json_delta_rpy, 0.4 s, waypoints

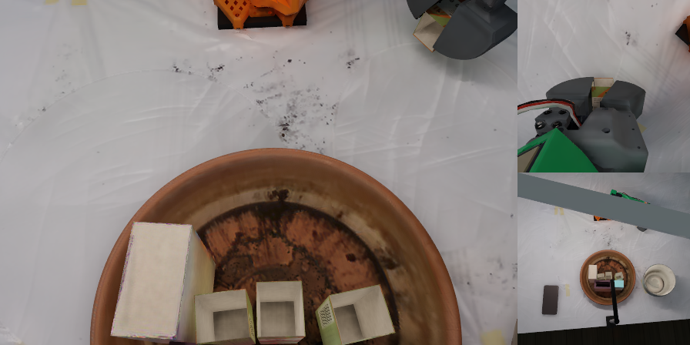R 66 172 47, 0 -6 -100, -83 -56 3, 25. Camera 363 -8 359, -42 -1 -91, 4 100 -3

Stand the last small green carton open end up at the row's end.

{"arm": {"position": {"x": 20.6, "y": 1.4, "z": 25.3}, "rotation": {"roll": 7.2, "pitch": -6.5, "yaw": 24.5}, "grip": 0.12}}
